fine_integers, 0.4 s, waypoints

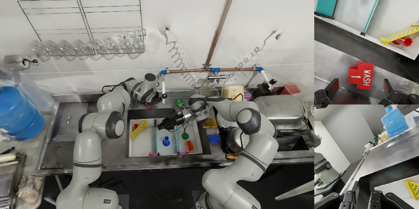R 471 -30 107, -29 95 -14, 85 18 -49, 25. L 708 33 63, 13 5 -99, -41 91 -1, 86. Camera -122 16 1250, 56 -3 -83, -5 -100 0
47066,-3007,10681,-13651,-10896,-5619,2481,70763,3348,6267,-6284,29326,353,8569

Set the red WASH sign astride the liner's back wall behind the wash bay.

47075,-2983,10666,-13655,-10898,-5621,2544,71353,2897,6267,-5439,29573,397,8622
